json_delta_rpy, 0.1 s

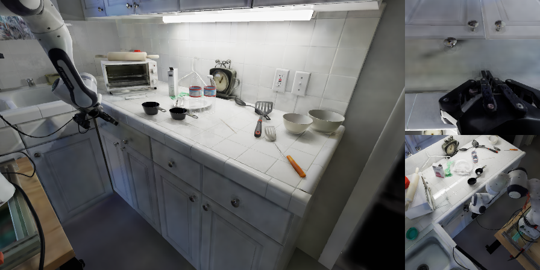R 541 314 131, 66 3 -75, -4 100 0, 2. Camera 127 -760 605, 65 60 -46, 69 -73 1

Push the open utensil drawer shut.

{"arm": {"position": {"x": -12.3, "y": -1.2, "z": 6.4}, "rotation": {"roll": 0.0, "pitch": 0.4, "yaw": -0.1}, "grip": 0.48}}
